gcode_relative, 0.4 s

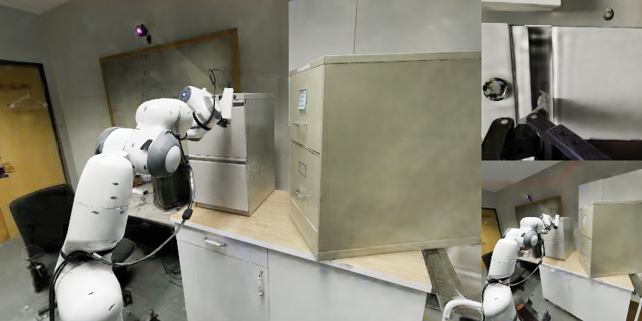R 826 158 577, 95 6 -29, -29 -2 -96, 88. Camera -173 -551 640, 81 54 -24, 54 -84 -5

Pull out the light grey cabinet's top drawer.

G91 G1 X5.2 Y0.8 Z-10.6
